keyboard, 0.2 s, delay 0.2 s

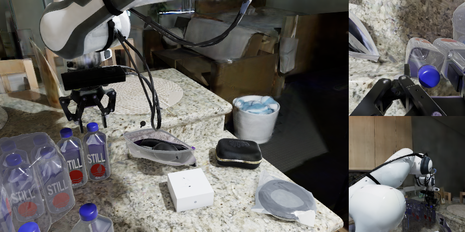R -218 367 637, 1 100 -2, -90 0 -44, 56. Camera 541, 0 47 88, 100 0 0

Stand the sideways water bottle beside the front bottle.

> x43
